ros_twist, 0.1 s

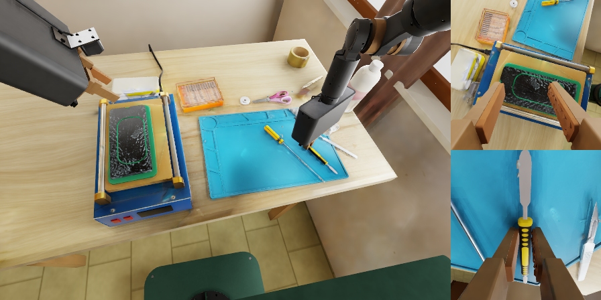R 443 -316 20, -15 -8 -99, 48 -88 -1, 10. L 469 113 233, 16 -47 -86, -94 -35 1, 35. Base. Head -11 60. Camera 190 -10 488, 48 -15 -86, -17 -98 8

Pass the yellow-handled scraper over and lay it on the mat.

right_twist: {linear: {x: -0.012, y: 0.014, z: 0.141}, angular: {x: 0.04, y: 0.05, z: 0.01}}
right_gripper: {position: 0.000}
left_twist: {linear: {x: -0.032, y: -0.175, z: -0.038}, angular: {x: 0.05, y: 0.10, z: 0.52}}
left_gripper: {position: 0.034}
cmd_vel: {linear: {x: 0.000, y: 0.000}, angular: {z: 0.01}}
head: {pan: 0.00, tilt: 0.00}
